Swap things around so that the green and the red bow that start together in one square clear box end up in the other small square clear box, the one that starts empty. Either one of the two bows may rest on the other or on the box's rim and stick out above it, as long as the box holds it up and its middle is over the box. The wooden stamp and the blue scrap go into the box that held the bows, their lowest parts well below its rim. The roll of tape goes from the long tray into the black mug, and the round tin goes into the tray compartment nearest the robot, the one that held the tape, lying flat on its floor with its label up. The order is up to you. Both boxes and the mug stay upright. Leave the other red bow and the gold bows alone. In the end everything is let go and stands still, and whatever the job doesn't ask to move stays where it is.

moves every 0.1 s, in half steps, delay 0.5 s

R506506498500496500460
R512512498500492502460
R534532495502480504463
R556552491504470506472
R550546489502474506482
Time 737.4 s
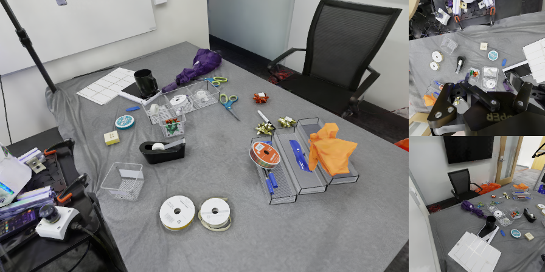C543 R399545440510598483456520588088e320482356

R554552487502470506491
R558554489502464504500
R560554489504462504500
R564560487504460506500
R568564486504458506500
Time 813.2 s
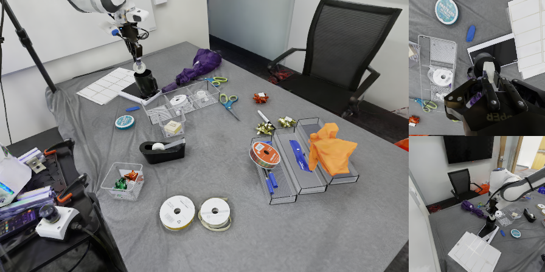C543 R421621499498600500442499581019e377501403

R512542514500500492490
R512536514500500492490
R512530512498502492490
R512526512498502492490
R512522512498502492490
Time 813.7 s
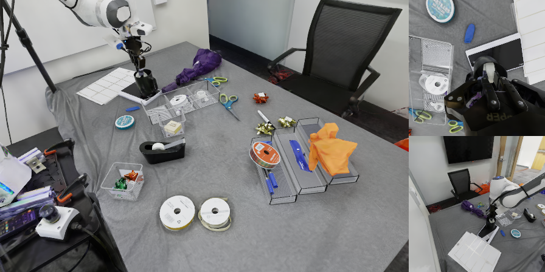C543 R421630499496600500442498581019e380505405

R512520514498502492490
R512518514498502492514
R512518514498502492508
R512518514498502492508
R514518514498502492500
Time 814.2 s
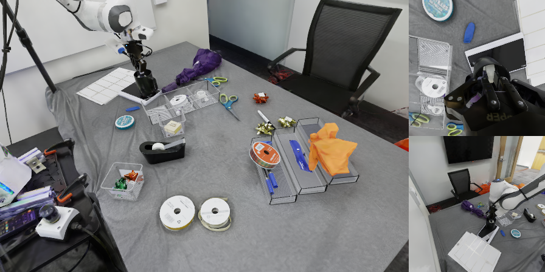C543 R421634499496600500442498581019e381506406

R512510514500502494500
R510498514
R508468510
R508442506500504498500
R496412484500514498500
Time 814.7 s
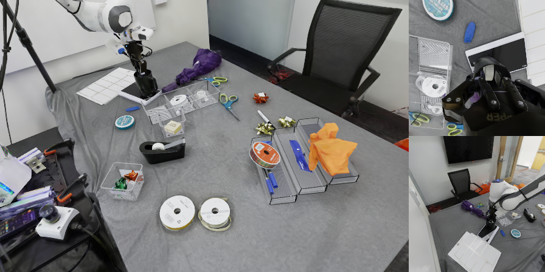C543 R421635499497600500441499581028e381506407

R479388458498524500500
R460410429496526502514
R444442403496526504514
R437474387496524506511
R437506383498524506500
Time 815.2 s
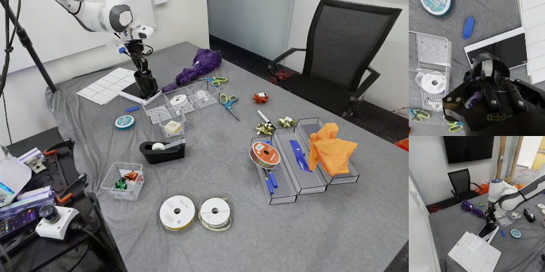C543 R423633501500600501442499582027e380506407

R443522391500524504500
R446528401502522504500
R458520423502518502500
R467520441502516502500
R477520455502514502500
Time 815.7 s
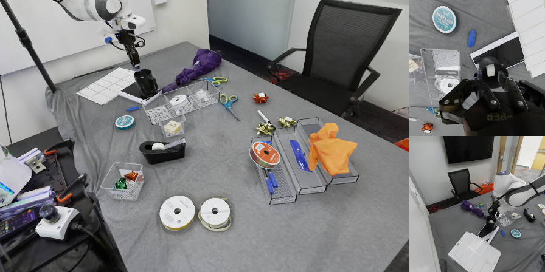C543 R418622491501600499455501590041e373496400

R481522464502512502500
R485522470502510502500
R487518476502508502500
R488516480502508502500
R488516484502508500500
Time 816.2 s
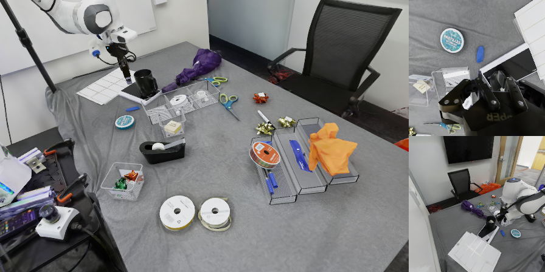C543 R412629480501600499464501593041e370493396

R490516486502506500500
R490518486500506500500
R490518488
R492512490
R494506492
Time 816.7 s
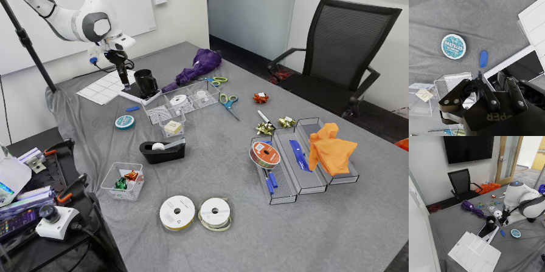C543 R410633476500600500469500595041e370493396

R496502494
R496500494
R496500494
R496500494
R498500494
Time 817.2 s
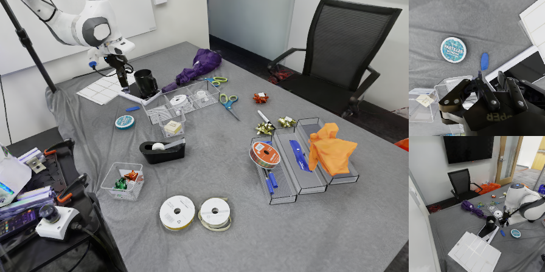C543 R409636475500600500471500596041e370493396

R498498496
R500496498
R500496498
R500494498
R500494498
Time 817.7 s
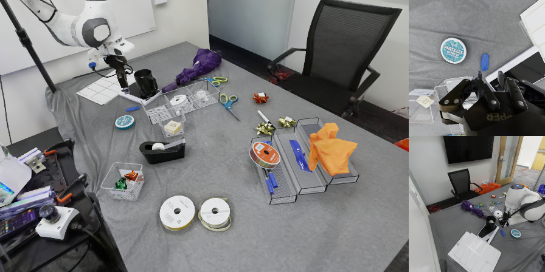C543 R409637475500600500471500596041e371493396

R500496498
hold
hold
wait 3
R500508500
R500516500
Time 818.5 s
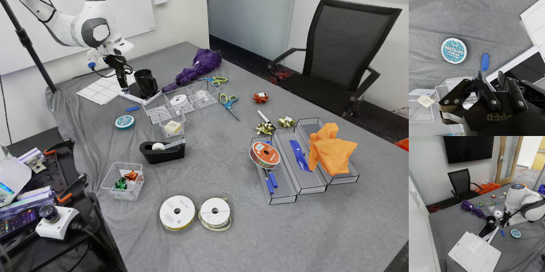C543 R409636474500600500471500596041e370493396

R500540502
R500564504
R500584508
R500592510
R502588510
R504566514
R506554516
R510546520
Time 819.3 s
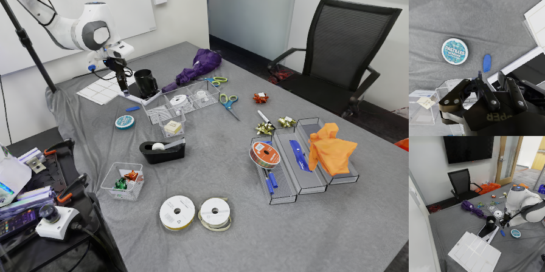C543 R409640473501600499471501596041e371494397

R510542520
R510542520
R508540518
R508538518
R508538518
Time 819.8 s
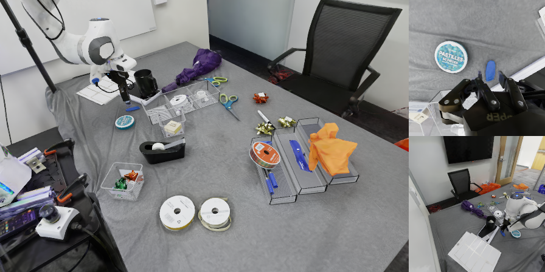C543 R408651472501600499471501596041e376499402

R510538518
R510534518
R508528518
R508522516
R508518516
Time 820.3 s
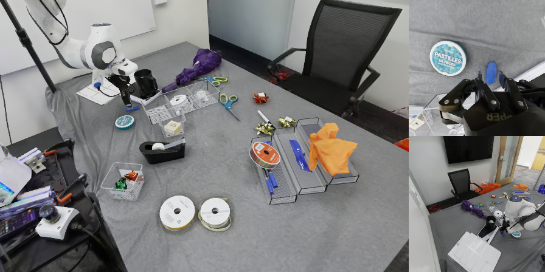C543 R408656472501600499471501596041e377502405

R508518516
R508518516
R508516514
R504512510
R504508506
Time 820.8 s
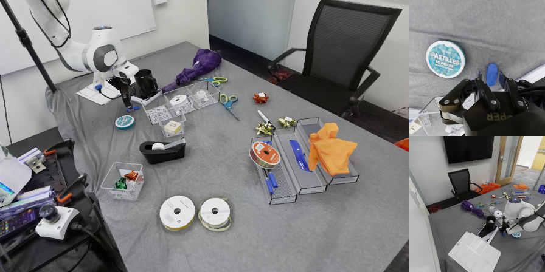C543 R408658472501600499471501596041e379504406

hold
hold
R498496498
R498496496
R498496496
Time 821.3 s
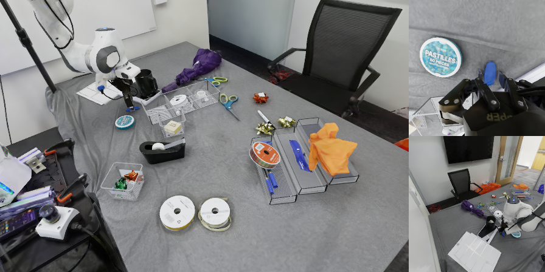C543 R409660474500600500471500596041e380506407

R498496496
R498496496
R498496496
R498496496
R498496496
R498496496500502500460
R498496496500502500460
R498496496500502500462
R496498494500500502471
R496500496500500502474
R498500496500500502475
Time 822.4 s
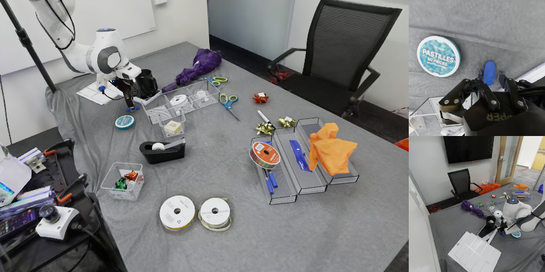C543 R409661475500600500471500596040e380506408

R498500498500500502476
hold
hold
hold
R500490498
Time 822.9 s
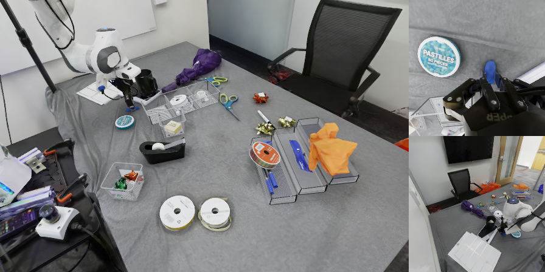C543 R409660474500600500472500596024e380506407

R500482500
R498454500
R498428500
R496390498
R496362494
R500344486
R504338480
R533362455
R558386435498498500490
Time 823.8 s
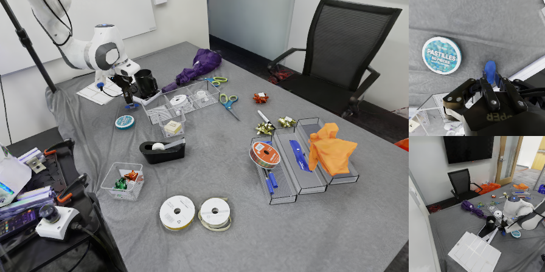C543 R409655475500600501473499596024e378503404

R572434424
R574470426
R572494434
R549502457
R549502461
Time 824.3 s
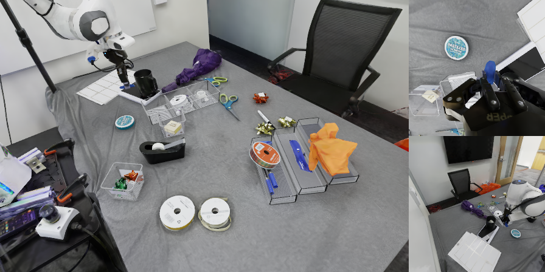C543 R414626471501600500474500596024e368490392

R553502463
R565504455
R555504467
R559504467
R565506467
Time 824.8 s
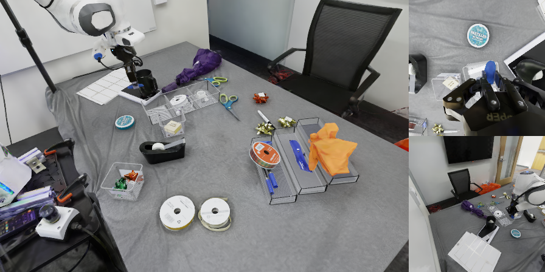C543 R427623459502600499474501597024e366487385

R575508464504498504490
R565508475
R571510476
R575514476
R579516474
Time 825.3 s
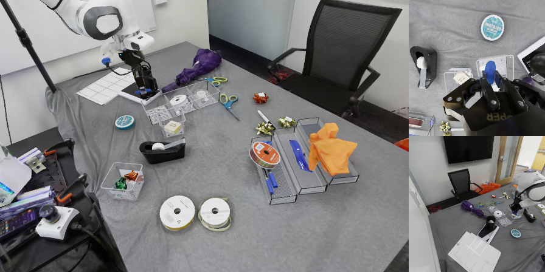C543 R436623449501600499474502597024e368487383

R568516480
R560524487
R550530495
R546532501
R544532503
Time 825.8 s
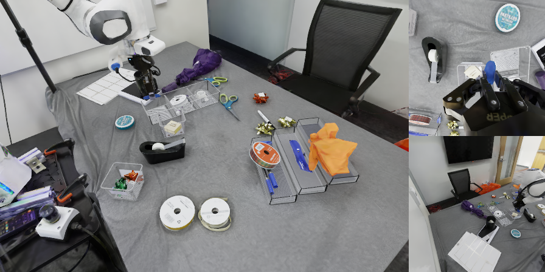C543 R447624439501600499475501597024e371488381

R542528505
R540526507
R538524507
R538522507
R538522507
